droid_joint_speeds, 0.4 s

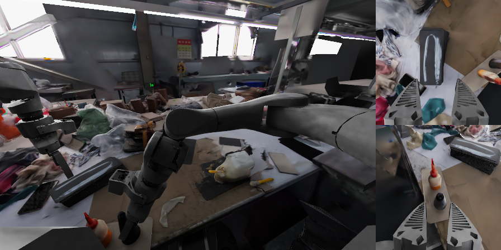R joints -1 -11 -94 -117 119 -55 -41, 3 217 106, 3 43 -90, 99 -11 -2, 75. L joints -61 72 159 -87 -39 58 -63, 173 551 173, 0 -1 -100, -55 -84 1, 119. Base. Camera -239 23 587, 90 -1 -45, -1 -100 0

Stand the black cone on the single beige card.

[0.42, -0.35, 0.26, -0.37, 0.63, -0.09, -0.13, 0.36, 0.00, 0.00, 0.00, 0.00, 0.00, 0.00, 0.00, 0.00, 0.000, 0.000, 0.000]
